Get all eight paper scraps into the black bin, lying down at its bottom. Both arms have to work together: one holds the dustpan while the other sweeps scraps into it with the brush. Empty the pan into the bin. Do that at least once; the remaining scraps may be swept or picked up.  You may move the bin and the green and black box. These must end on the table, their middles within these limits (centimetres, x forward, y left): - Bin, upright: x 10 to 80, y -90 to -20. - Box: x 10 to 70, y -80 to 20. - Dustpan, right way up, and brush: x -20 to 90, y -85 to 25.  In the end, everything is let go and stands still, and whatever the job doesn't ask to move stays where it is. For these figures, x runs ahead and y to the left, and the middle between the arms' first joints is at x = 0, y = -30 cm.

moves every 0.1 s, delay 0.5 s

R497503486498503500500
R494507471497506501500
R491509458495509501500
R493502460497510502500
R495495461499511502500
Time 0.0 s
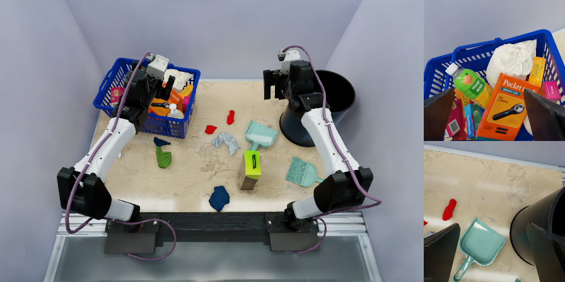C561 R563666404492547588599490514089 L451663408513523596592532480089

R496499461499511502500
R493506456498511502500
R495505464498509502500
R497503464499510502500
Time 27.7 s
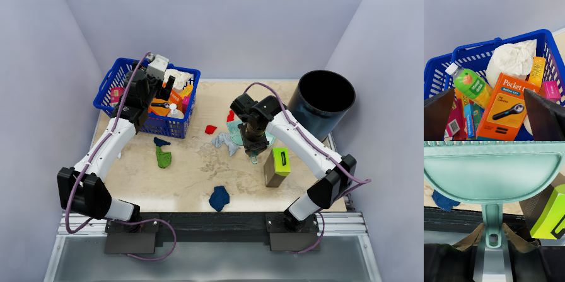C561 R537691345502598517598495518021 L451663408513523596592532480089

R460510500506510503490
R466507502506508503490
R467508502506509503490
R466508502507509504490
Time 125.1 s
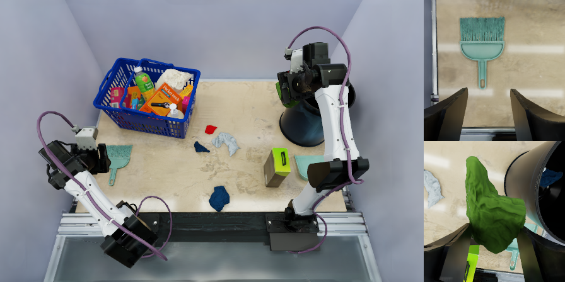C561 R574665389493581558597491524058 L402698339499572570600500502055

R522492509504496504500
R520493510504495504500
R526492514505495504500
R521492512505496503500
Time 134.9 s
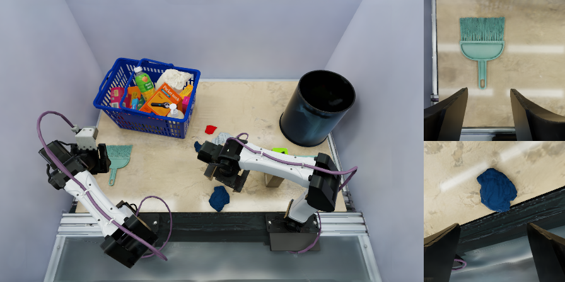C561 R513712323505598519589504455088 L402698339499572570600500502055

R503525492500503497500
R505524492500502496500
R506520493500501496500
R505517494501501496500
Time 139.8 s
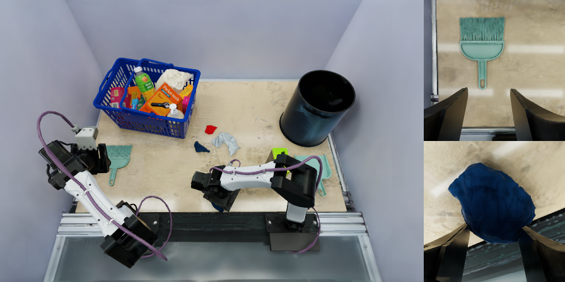C561 R511740312512598515587496451062 L402698339499572570600500502055

R544433539507492493500
R545434540507492494500
R546434540508492494500
R549437540508492494500
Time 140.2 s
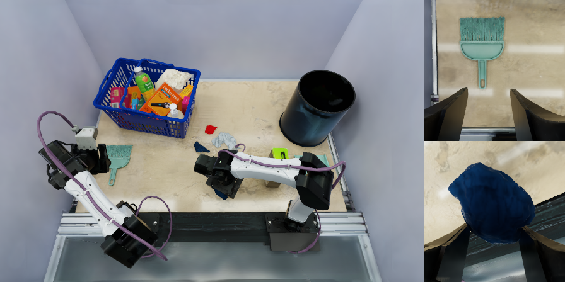C561 R514721322511597521588501452062 L402698339499572570600500502055

R551439539508492494500
R554442538508492495500
R556444537508492495500
R553452532508492496500
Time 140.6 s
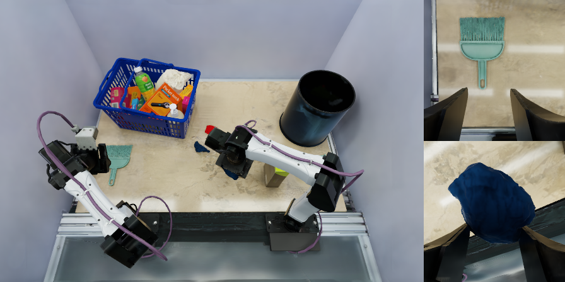C561 R524704336513595528589502454062 L402698339499572570600500502055

R547458527507492496500
R542463522507492497500
R530470515505493498500
R530472516505494499500
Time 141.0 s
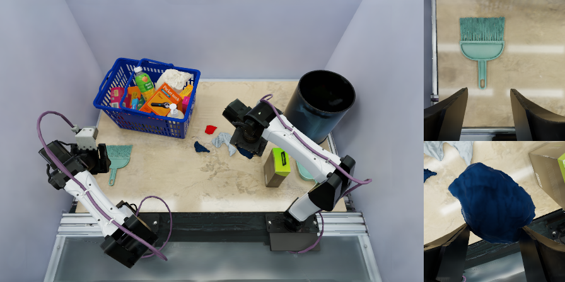C561 R536688350515593534590502456062 L402698339499572570600500502055

R531473517505494499500
R535472521506495500500
R527477517505495500500
R525479518504494501500
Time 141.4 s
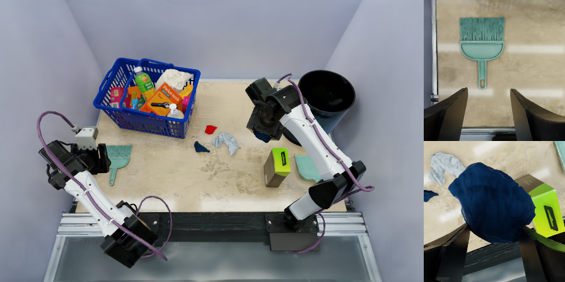C561 R549678360516590540591502458062 L402698339499572570600500502055

R526480521504494501500
R532477526505495501500
R527480521506495501500
R525480520506494501500
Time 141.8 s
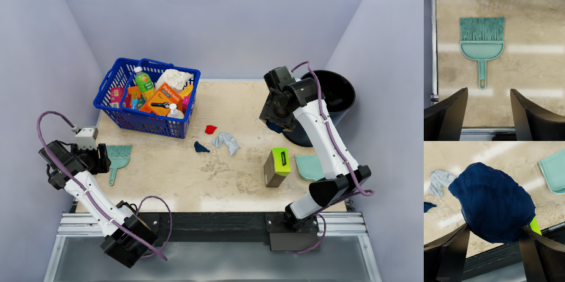C561 R560672366518588544591502458062 L402698339499572570600500502055

R526480521507493501500
R532476527508494501500
R527479523508495501500
R526481524508494500500
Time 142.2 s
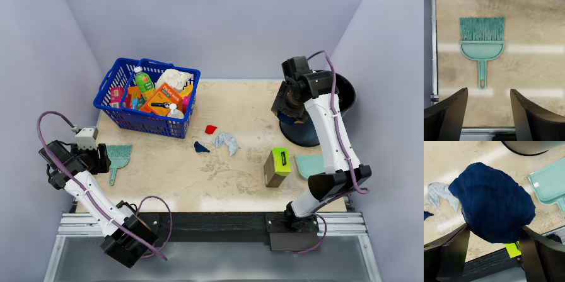C561 R569669372519587545591502459062 L402698339499572570600500502055

R527482524508494500500
R534479529509494500500
R529481525509496500500
R528484524508494500500
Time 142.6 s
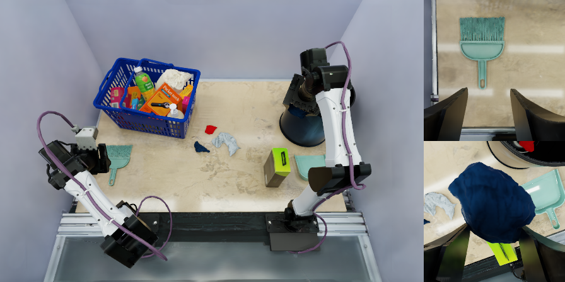C561 R579666377519587546591502459062 L402698339499572570600500502055

R528486523508493500500
R535484528509494500500
R531486523508495500500
R529494522507494499500
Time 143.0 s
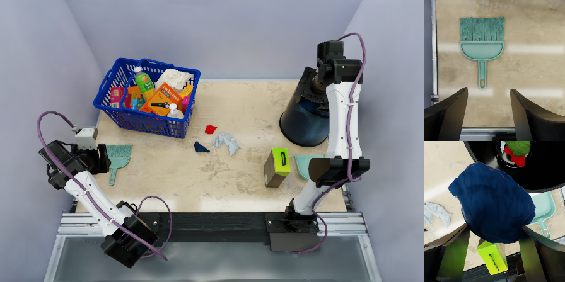C561 R589664383519585548592502460062 L402698339499572570600500502055

R527501519504492499500
R530503521504492499500
R528502521504494499500
R520505517503494500500
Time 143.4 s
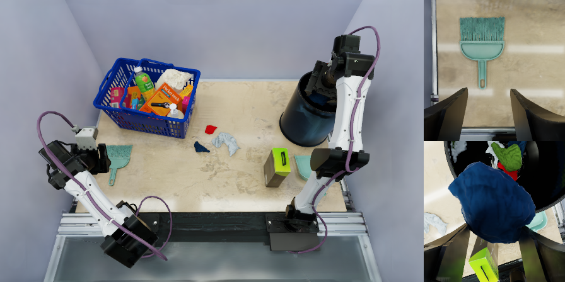C561 R599663390519584551592503461062 L402698339499572570600500502055

R511504512503494500500
R508502509503494500500
R509504509502495500500
R509505509502496500500
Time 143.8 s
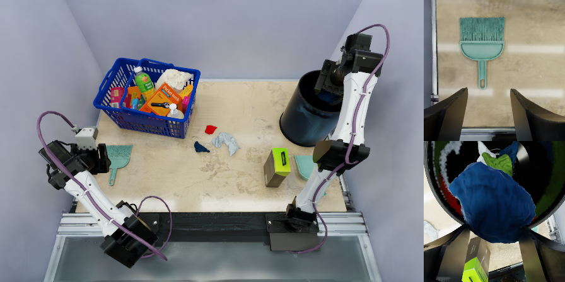C561 R608667394518585549593502463062 L402698339499572570600500502055

R508505509502496500500
R507503509502497501500
R507502508503497501500
R507502509503497501500
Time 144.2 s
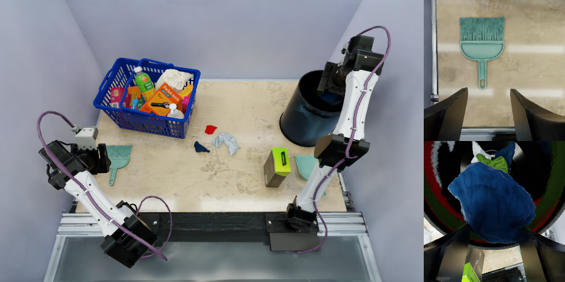C561 R612671396517587546594501465062 L402698339499572570600500502055

R507500507503497500500
R506497507504497500500
R505496507504497500500
R505495507505498500500
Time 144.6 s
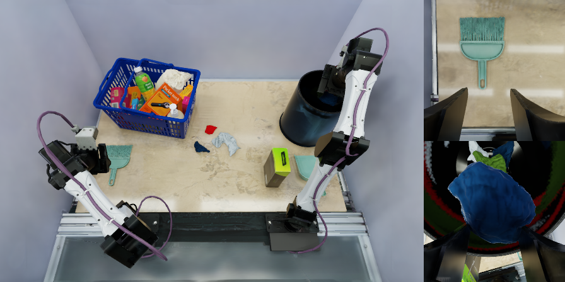C561 R613675397516589543594500466062 L402698339499572570600500502055

R504494507505498500500
R504493506505498500500
R504493506505498500500
R504493506505498500500
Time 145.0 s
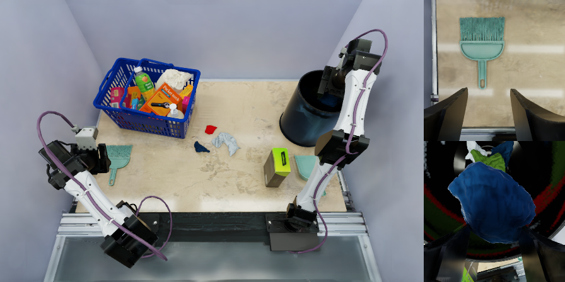C561 R614677397515590541594499467062 L402698339499572570600500502055

R502493505504499500500
R500494503503499500500
R499495502
R499495501
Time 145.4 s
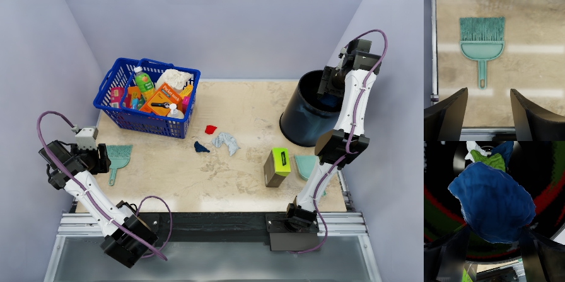C561 R614678397515590542595499468062 L402698339499572570600500502055

R499495501
R500497500
hold
hold
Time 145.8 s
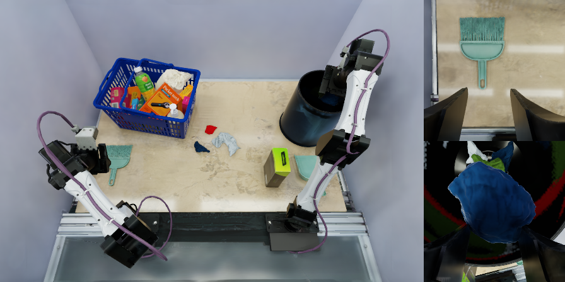C561 R615677398514589544595501469062 L402698339499572570600500502055

hold
R499501499499500500526
R499501499499500500526
R499499499500500500520
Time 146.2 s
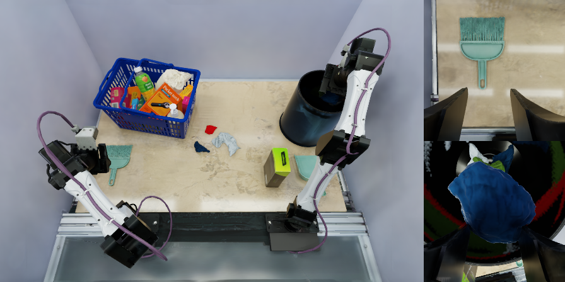C561 R615676399514588546595501469062 L402698339499572570600500502055

R499496499501499500500
R494486497503496498500
R490476496505493497500
R475466491507489495500
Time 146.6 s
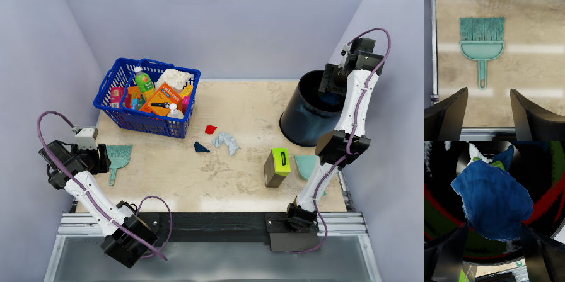C561 R615676399514588546595501469077 L402698339499572570600500502055

R463456485508486493500
R449463480505484493500
R446473478501484494500
R451488478496487495500
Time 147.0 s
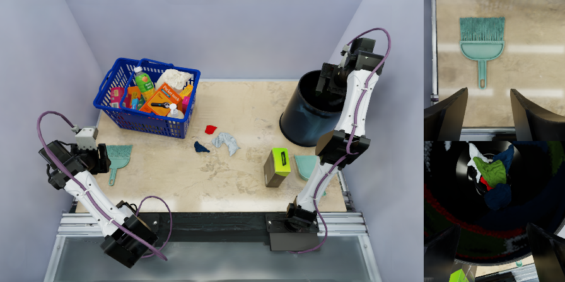C561 R615675399514588546595500470087 L402698339499572570600500502055

R457502481493489495500
R458511482491490495500
R456513480491490495500
R471505483495493496500
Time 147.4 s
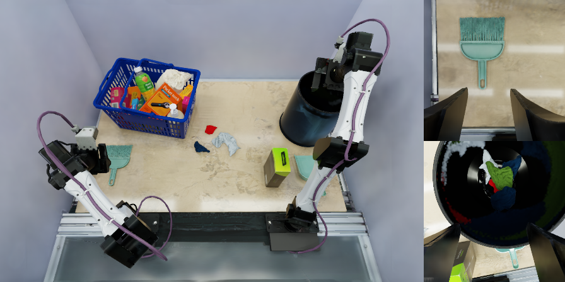C561 R605665397512582555598498482087 L402698339499572570600500502055

R473506485496494497500
R473510487495494497500
R466516488494492497500
R470512492496493497500
